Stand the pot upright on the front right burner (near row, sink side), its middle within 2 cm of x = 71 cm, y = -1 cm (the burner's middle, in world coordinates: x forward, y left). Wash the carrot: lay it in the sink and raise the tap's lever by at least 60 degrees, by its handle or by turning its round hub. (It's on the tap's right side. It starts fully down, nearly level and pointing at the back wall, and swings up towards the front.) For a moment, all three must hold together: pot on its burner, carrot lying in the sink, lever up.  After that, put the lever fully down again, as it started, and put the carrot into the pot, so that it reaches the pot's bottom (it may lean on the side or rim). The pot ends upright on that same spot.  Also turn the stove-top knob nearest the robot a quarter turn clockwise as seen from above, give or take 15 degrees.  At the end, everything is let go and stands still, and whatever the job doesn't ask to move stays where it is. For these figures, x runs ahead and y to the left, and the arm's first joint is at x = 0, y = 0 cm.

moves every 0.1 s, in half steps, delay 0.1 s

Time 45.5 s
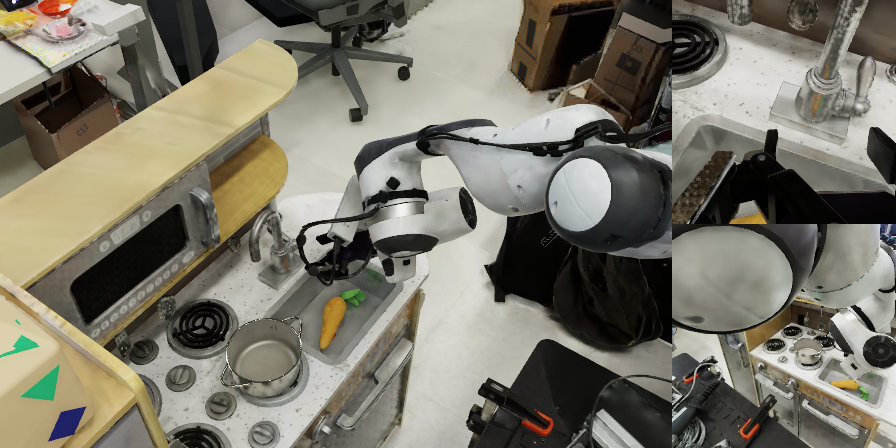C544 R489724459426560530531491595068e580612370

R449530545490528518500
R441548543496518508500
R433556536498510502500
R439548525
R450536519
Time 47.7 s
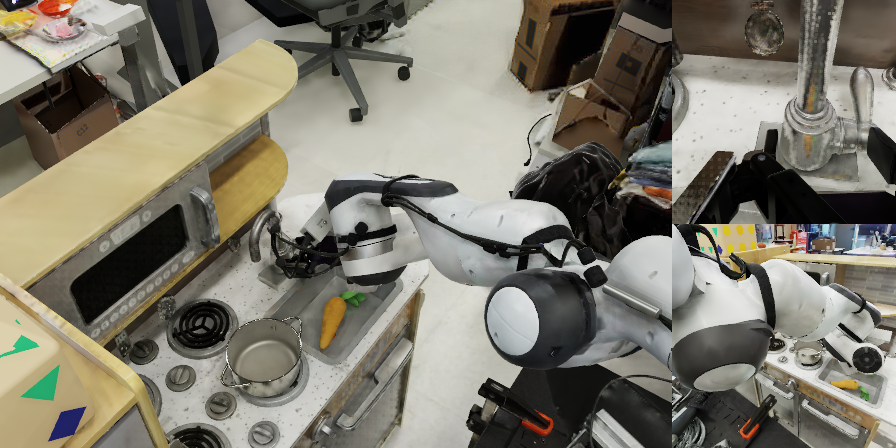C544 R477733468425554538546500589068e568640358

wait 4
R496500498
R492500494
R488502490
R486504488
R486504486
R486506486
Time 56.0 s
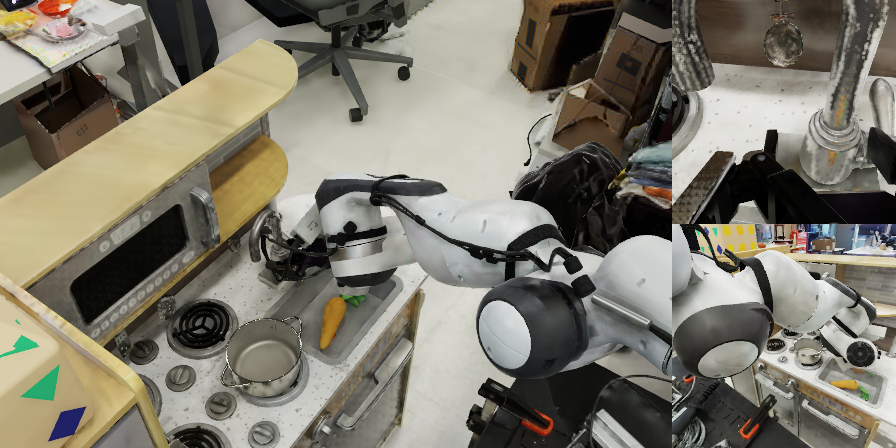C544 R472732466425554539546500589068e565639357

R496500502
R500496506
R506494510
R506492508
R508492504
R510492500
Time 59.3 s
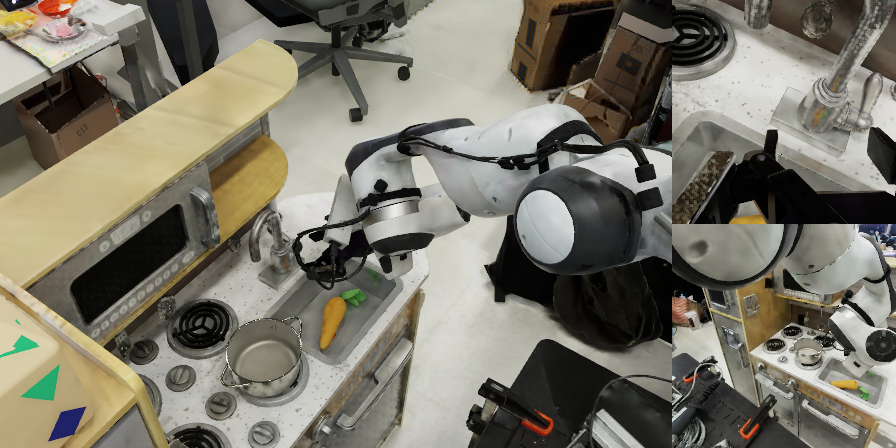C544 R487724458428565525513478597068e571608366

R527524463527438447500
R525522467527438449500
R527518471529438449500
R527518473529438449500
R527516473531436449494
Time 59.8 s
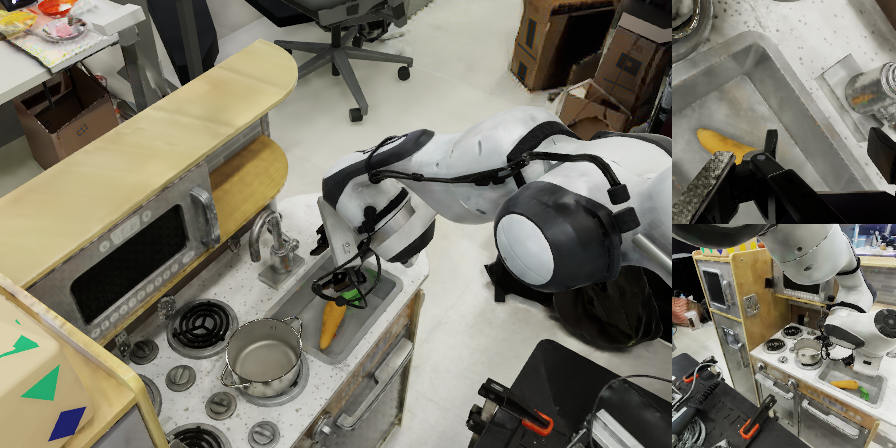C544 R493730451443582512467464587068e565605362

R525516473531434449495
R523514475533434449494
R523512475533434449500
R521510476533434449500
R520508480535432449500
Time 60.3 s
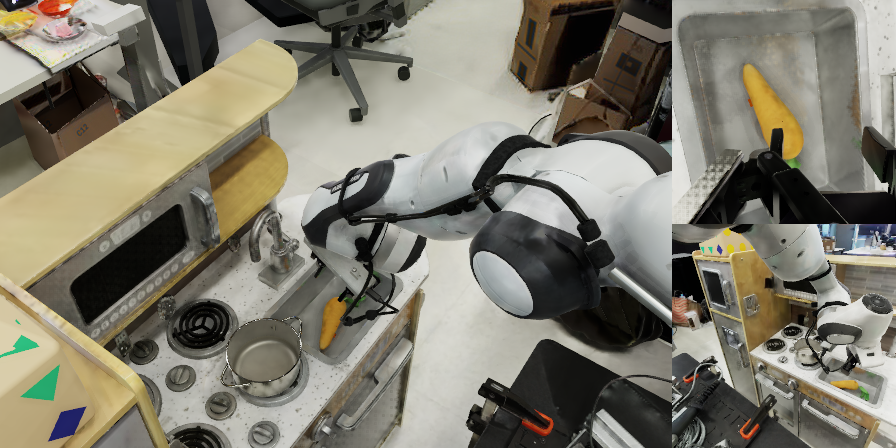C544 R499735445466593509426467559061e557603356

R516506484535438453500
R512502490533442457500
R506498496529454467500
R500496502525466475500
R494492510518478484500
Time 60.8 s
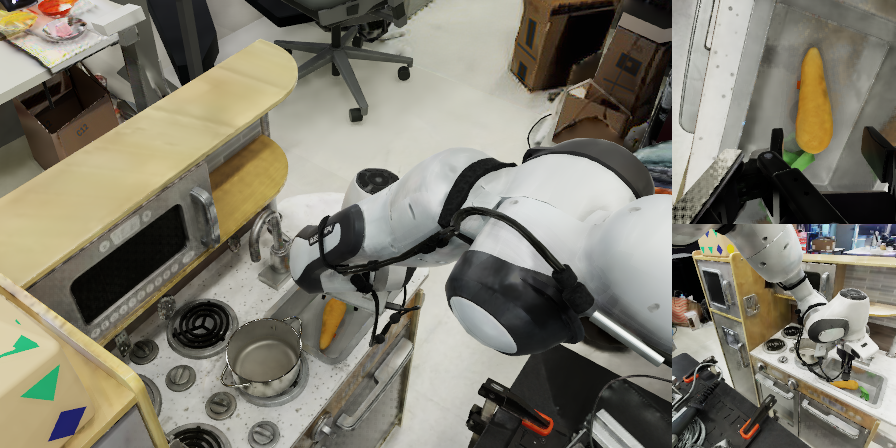C544 R504738440486598514405482527061e550602349

R488490514516484490500
R484488518514488494500
R482486518512490494500
R480486518512492496500
R478486515512492496500
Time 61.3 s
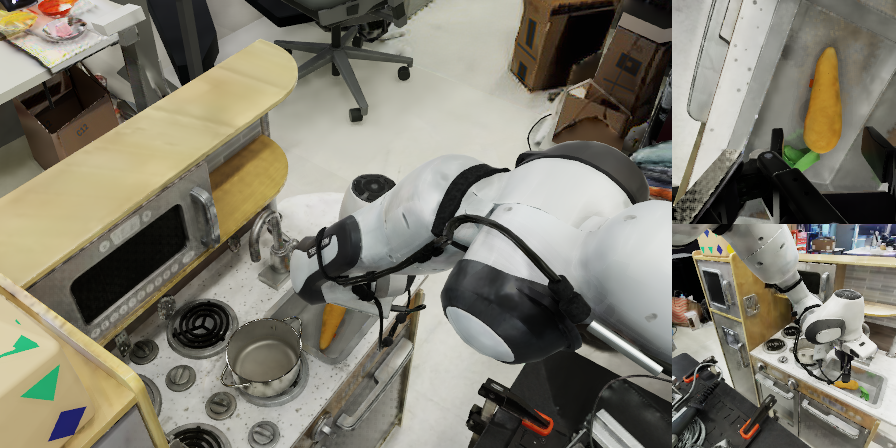C544 R506738439489598517403486521061e549602347

R478490513510496498500
R482494508506498498500
R488498508
R496502508
R500504508
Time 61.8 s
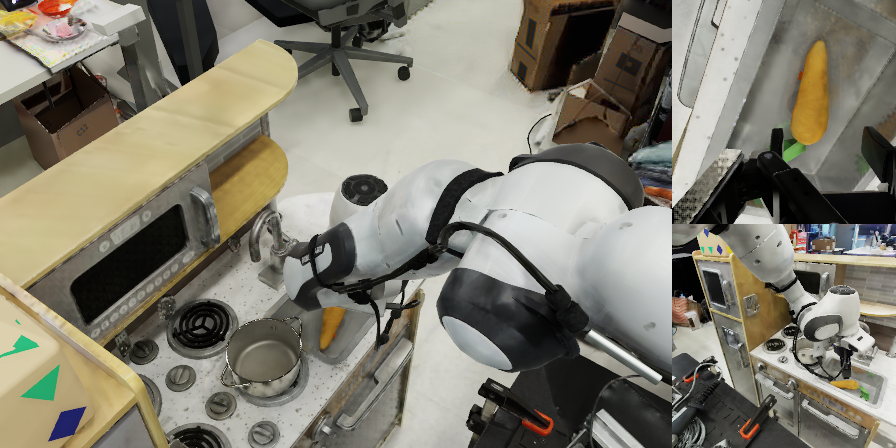C544 R503736440490597521402486516061e547602345

R502506506
R500508504
R498508502
R498506502
hold
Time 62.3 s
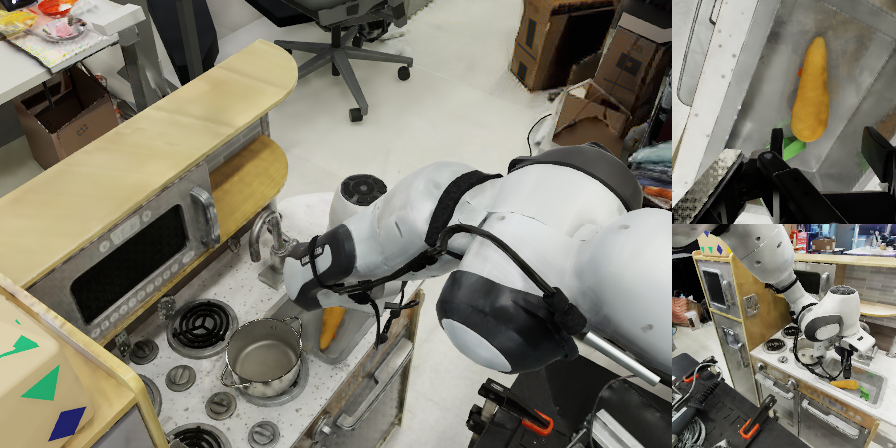C544 R503737441490597521402486517061e547603345

hold
hold
hold
hold
hold
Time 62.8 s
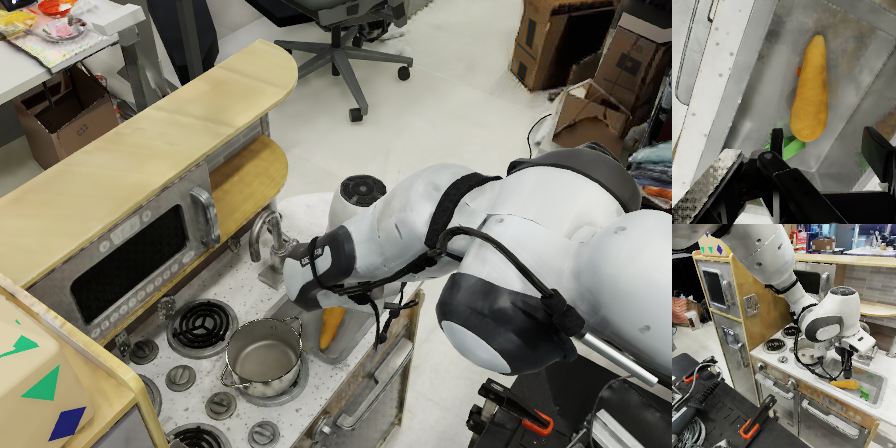C544 R503737442490597522402486517061e547604346

R500500496
R500500496
R500500496
R494518504
R490536512
R486558520498502502500
R483576528500504502500
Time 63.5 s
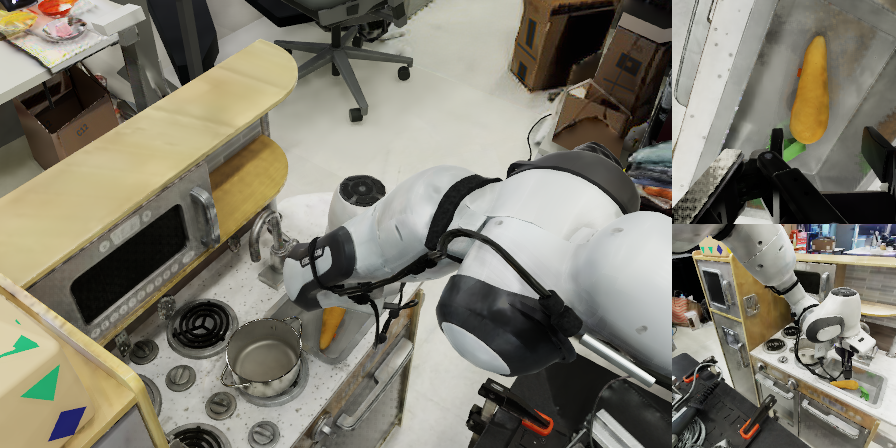C544 R502739442490597521402487517061e548606346

R483584530500504502496
R483586530
R483576526
R484564522
R484552518
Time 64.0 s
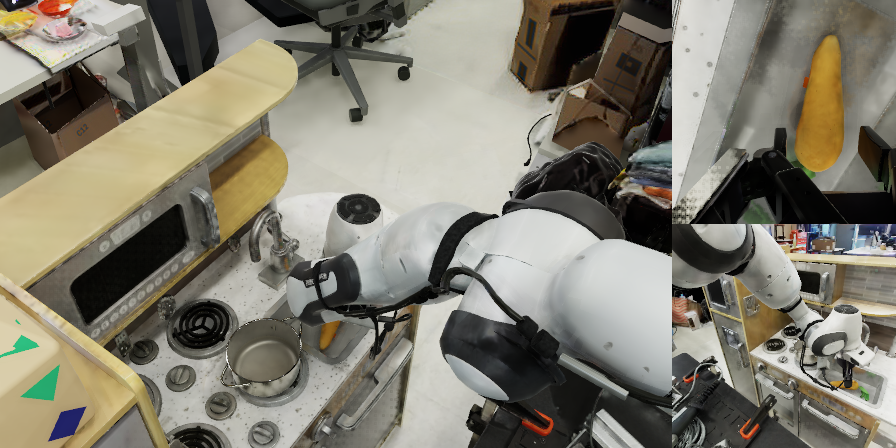C544 R502752445491598519403487520057e550621349

R484544516
R488534514
R490528510
R492518508502500500460
R494510508502500500460
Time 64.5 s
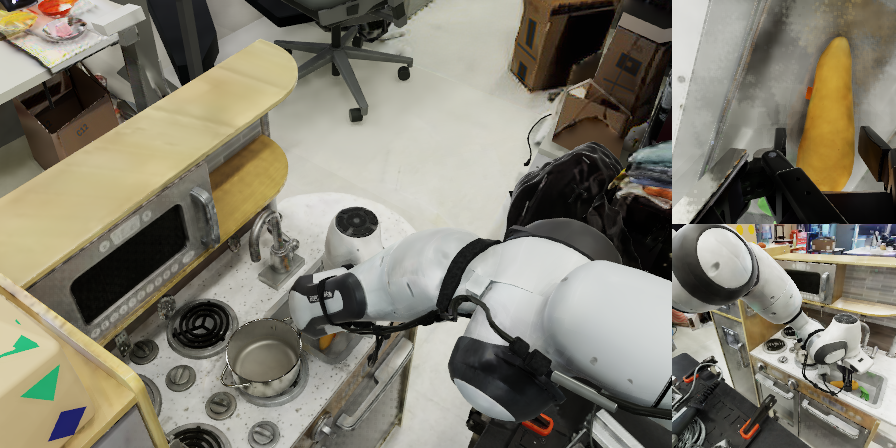C544 R501759446490598520403486520056e553630350

R494504506502500500460e510512506
R494500506500500500460
R494500504500500500464
R494502502500500502468
R494502498500500502468
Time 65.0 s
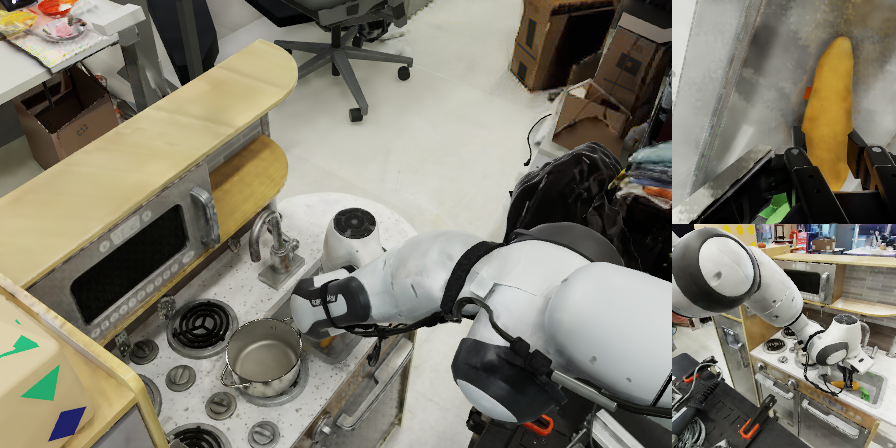C544 R500760447491597521403487520032e555632350

R494504496500500500468
R496502498
hold
hold
hold
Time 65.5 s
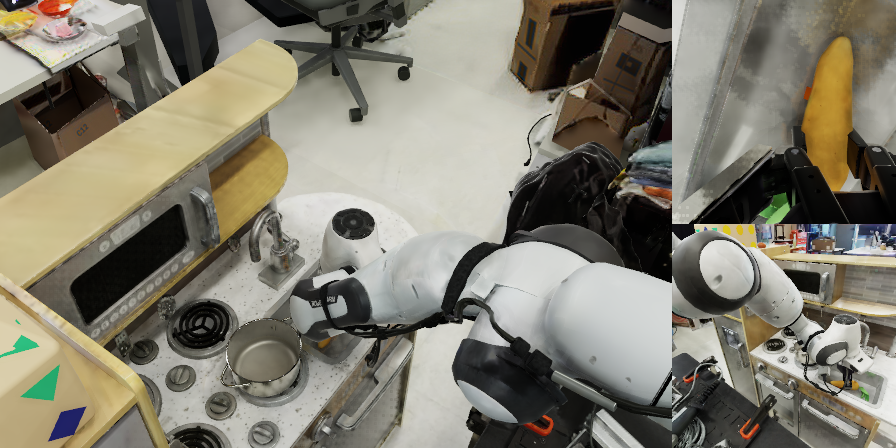C544 R500760447490597521403486520032e555632350

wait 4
R504480496
R506460490
R508416486
R512376478502500498490
R513338472504498496490
R517314464506498494490
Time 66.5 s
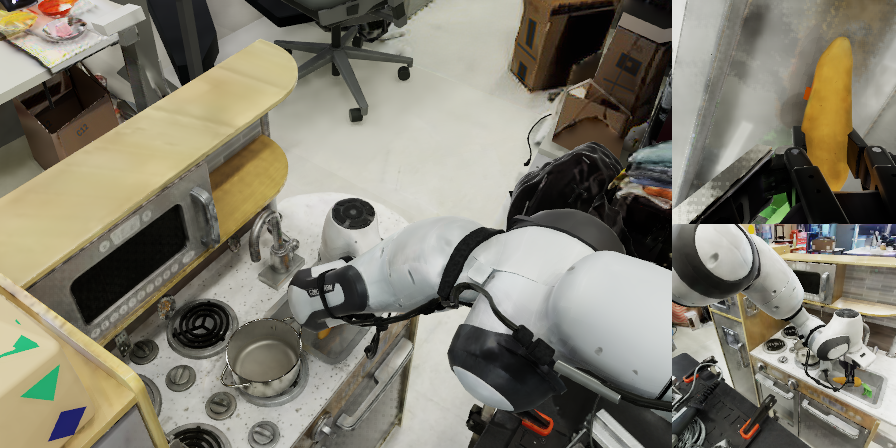C544 R499752449490597522403486520032e552625350

R517310454510498492490
R521314448512498488490
R510344428516498486490
R496372416518498484490
R470416395524498485490
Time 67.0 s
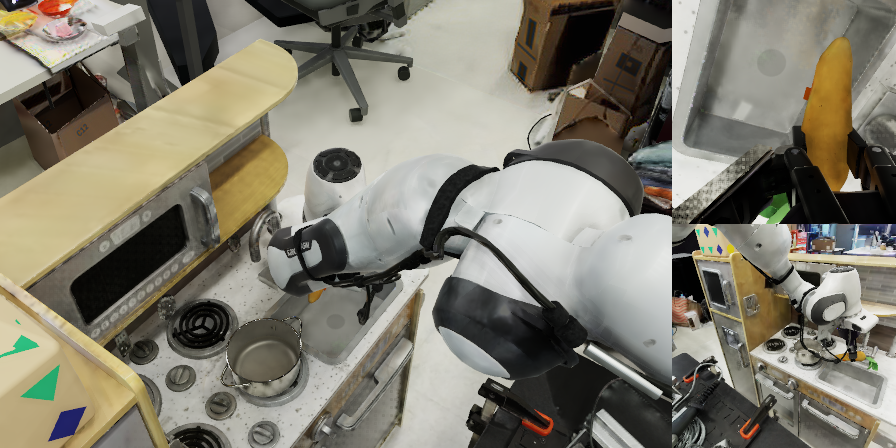C544 R495722446494595529402488517032e545599340

R451446385528500483490
R437470379532500483490
R427478380534500483490
R428490400536498485490
R434500420534498485490
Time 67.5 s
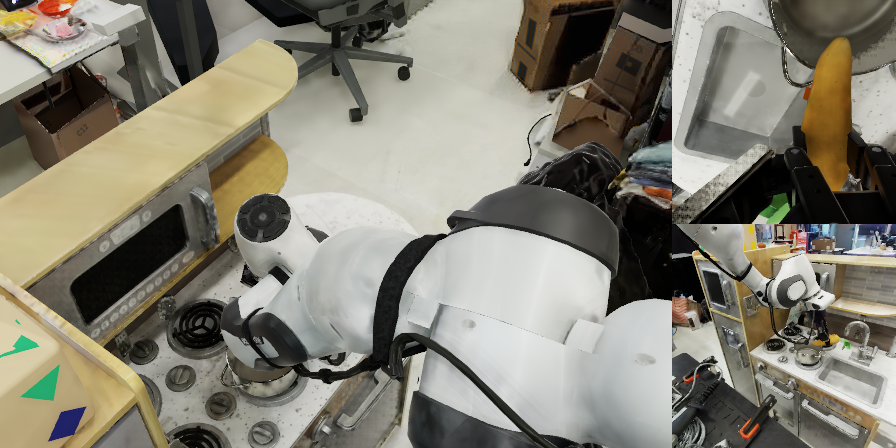C544 R480714423503591542401496514032e534595316

R457524451526500489490
R473542477520502492490
R488560502514502496490
R498570512510502498490
R502562514508502498490
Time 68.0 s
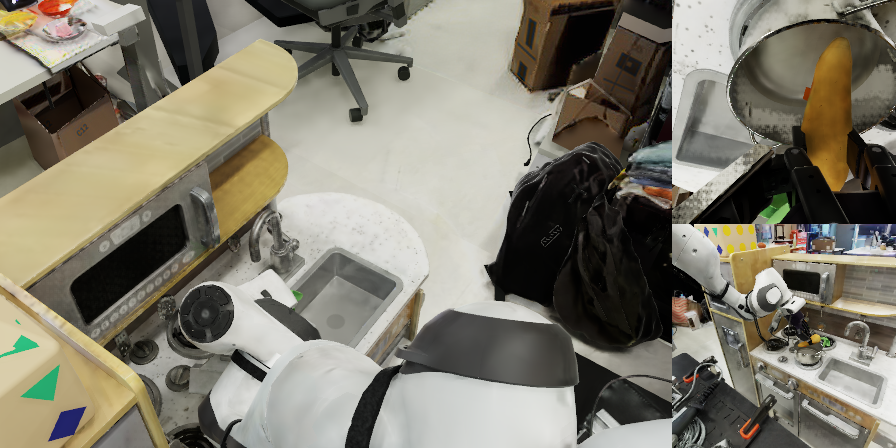C544 R471723410508585553401501513032e529607300

R498554512e502548518
R496534510e502528516
R494518508
R492502508500498506518
R492496506498498506518
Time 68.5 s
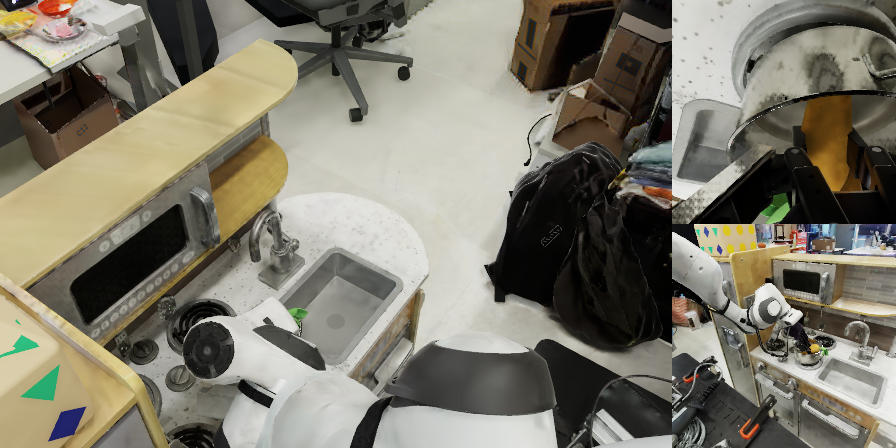C544 R473734410511583555401503514032e529616301

R492494506498498506518
R492492506500498506513
R492490508500498506500
R492490508500498506500
R494490506
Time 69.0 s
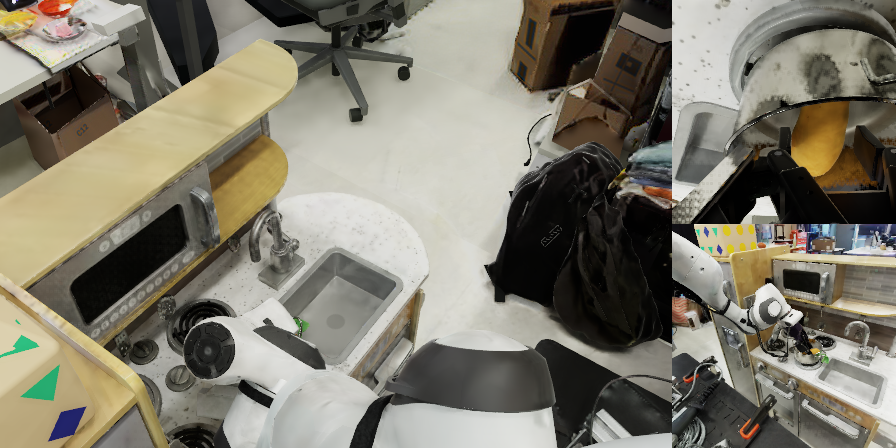C544 R472734410510583555401502514051e529616302

R496492504
R498494500
R498494496
R500494494
R500496494
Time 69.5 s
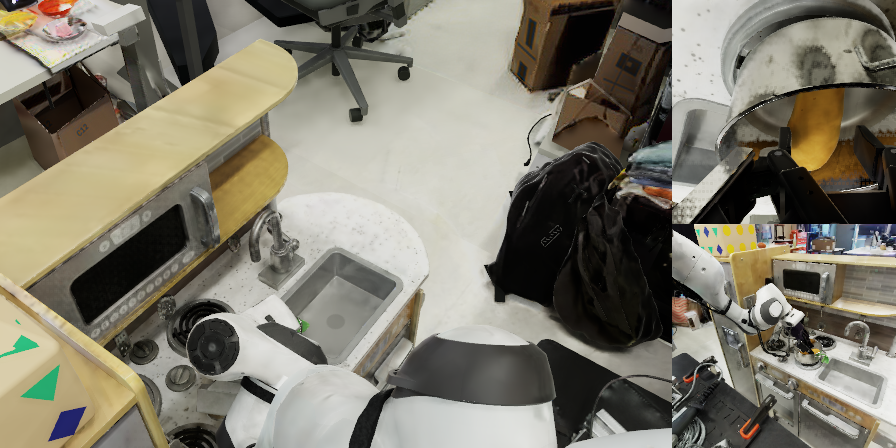C544 R471734412508583556401500514051e529616303

R504498496
R508498498
R508500498
R508500500
R506500498
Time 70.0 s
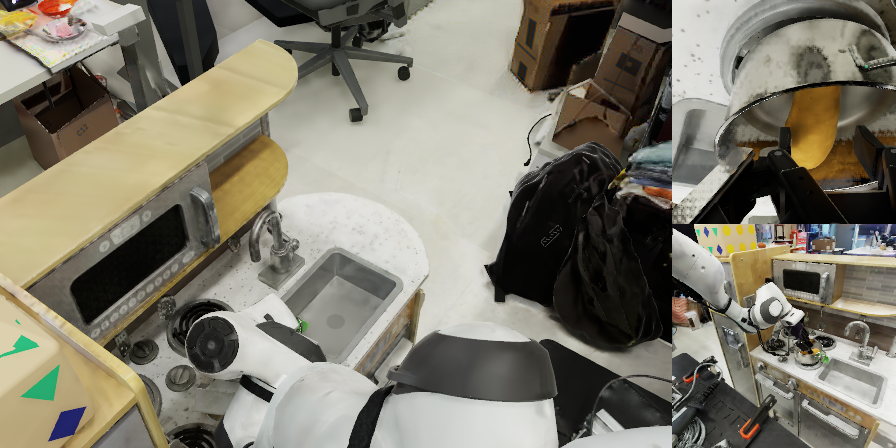C544 R471733411507583555401500513051e529615303

hold
hold
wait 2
R498484490
R496470480
R497446462498498500500
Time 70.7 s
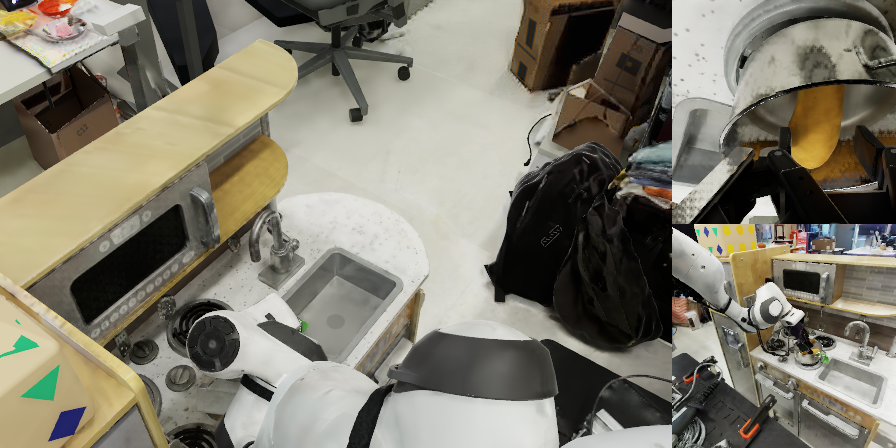C544 R471733411508583555401500513051e529614302

R499424448494498502500
R509412440484494504505
R519406438474490505505
R533410441460486509511
R543414445450482513507
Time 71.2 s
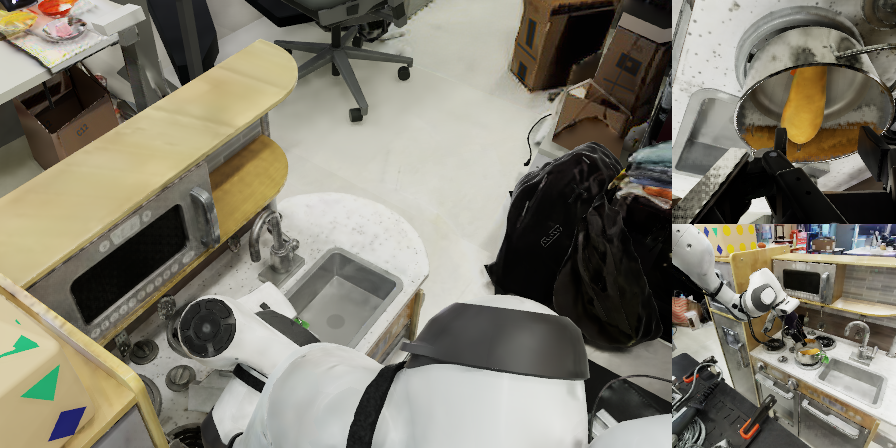C544 R471721402505587549400501508056e531599300

R545422453446482517512
R545424461444482519505
R537440471456488515507
R533460475466492511500
R527484477478498506500
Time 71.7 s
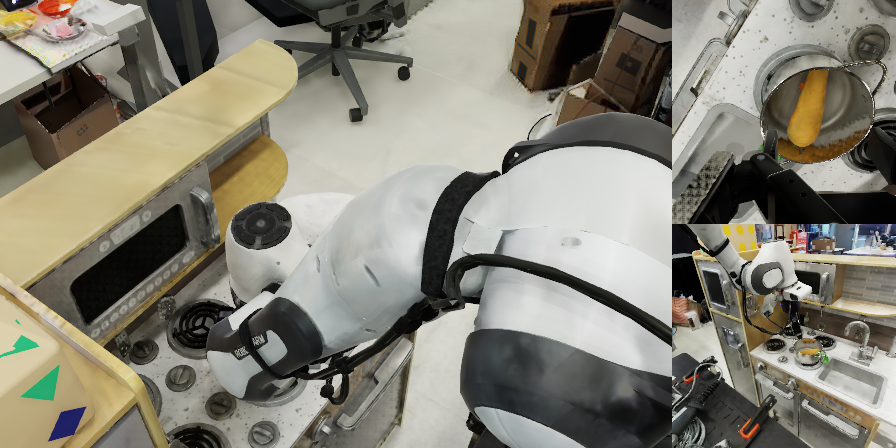C544 R476707396493597522400493496070e541574314

R520506478486502502500
R516518484492504498500
R516522492494506498500
R516520498494508498500
R514516504496508498500
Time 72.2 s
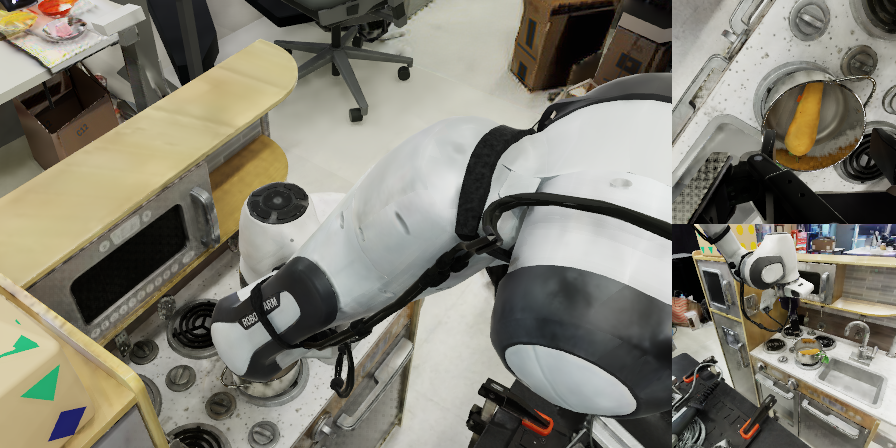C544 R477705392490598515401491493071e545568318

R510512508
R506508512
R502506512
R498506508
R494504506
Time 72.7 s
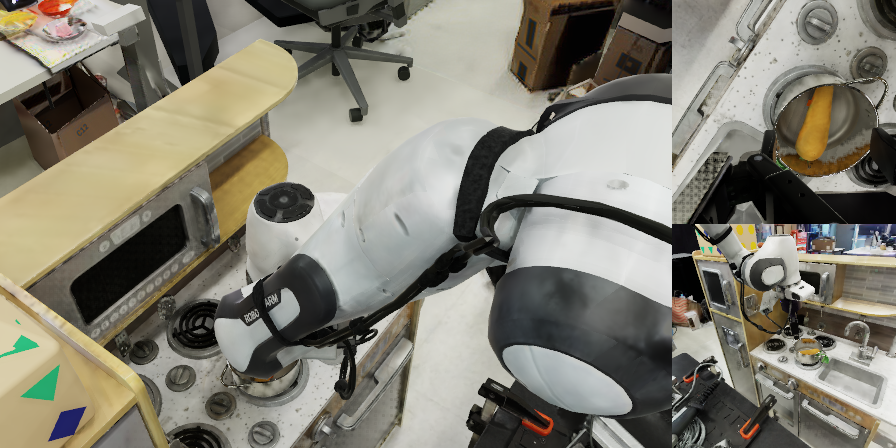C544 R479706393491599513400491497071e545569318

R492502504
R492500502
R496500502
R498498500
hold
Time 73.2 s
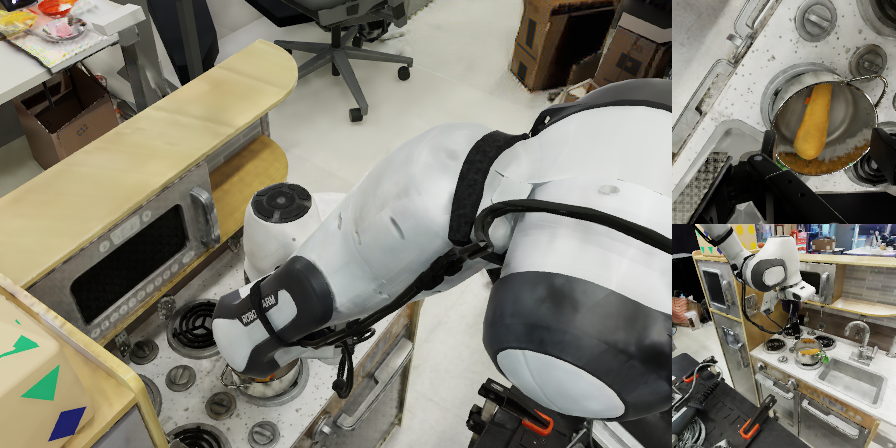C544 R479707393491599514400492496071e545570318

hold
hold
hold
hold
hold
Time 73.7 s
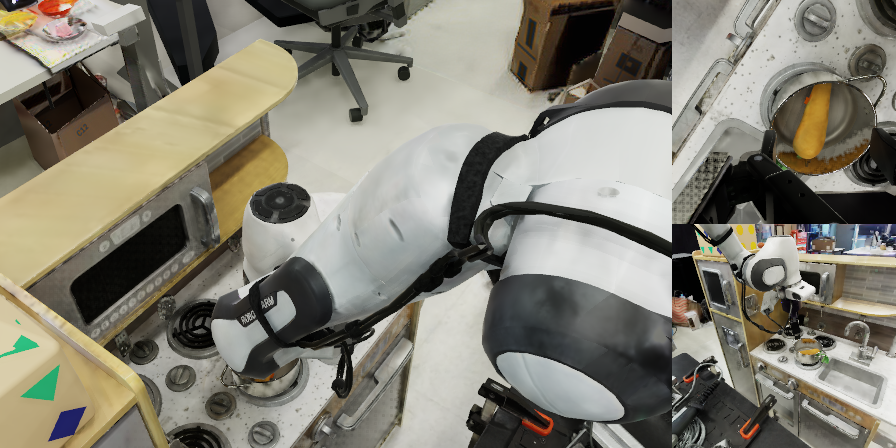C544 R478707393491599514400492496071e545570318

hold
hold
hold
hold
hold
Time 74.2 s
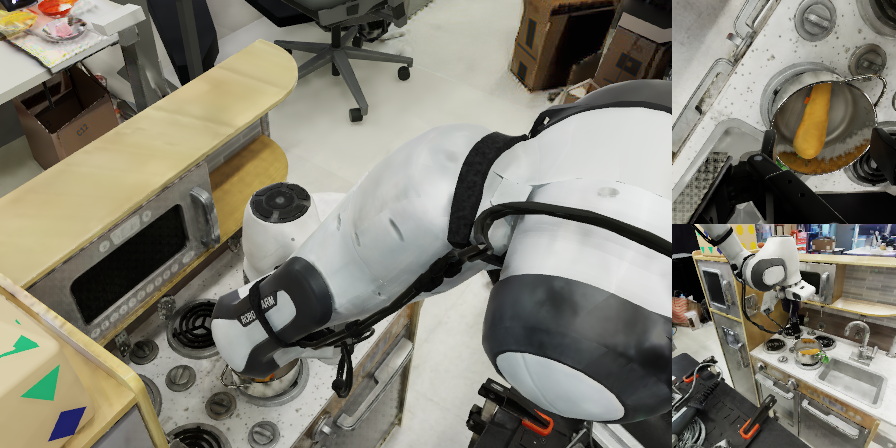C544 R478706393491599514400492496071e545570318

hold
hold
hold
hold
hold
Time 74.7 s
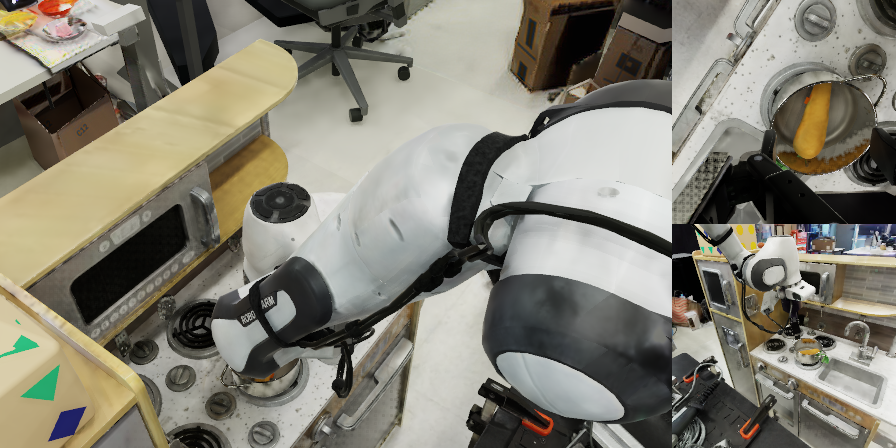C544 R478706393491599514400492496071e545570318

done
